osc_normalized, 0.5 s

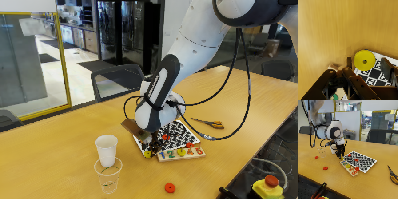R 546 -58 28, 5 -4 -100, 100 -7 6, 52. Camera 105 450 593, 60 -68 -42, -74 -68 4

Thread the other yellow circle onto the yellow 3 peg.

[-0.004, -0.005, -0.063, 0.004, 0.002, 0.002, -0.18]
